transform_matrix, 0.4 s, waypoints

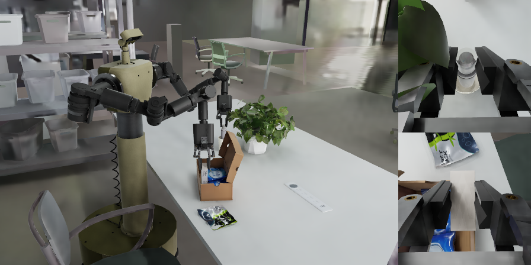R 490 -173 169, 16 -37 -92, -92 -40 0, 23. L 402 442 170, 19 -67 -71, -96 -27 0, 19. Camera 990 -1614 895, -32 88 -34, 94 34 0
right matrix: 0.369 -0.915 0.161 0.490 -0.839 -0.403 -0.367 -0.173 0.400 0.001 -0.916 0.169; gripper: 0.023
left matrix: 0.193 -0.963 0.191 0.402 -0.687 -0.271 -0.674 0.442 0.701 -0.001 -0.713 0.170; gripper: 0.019

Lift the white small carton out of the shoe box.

right matrix: 0.378 -0.910 0.170 0.480 -0.836 -0.414 -0.361 -0.173 0.398 -0.005 -0.917 0.227; gripper: 0.012
left matrix: 0.197 -0.961 0.194 0.402 -0.681 -0.276 -0.678 0.443 0.706 0.001 -0.709 0.130; gripper: 0.000
